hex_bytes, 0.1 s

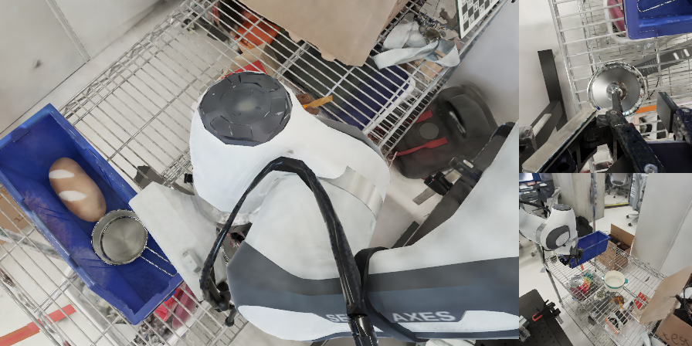R -47 619 141, -11 99 -5, -63 -3 77, 40. Camera 748, 0 94 35, 100 0 0

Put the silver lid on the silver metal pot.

7E77F084980E7D07EF8D2
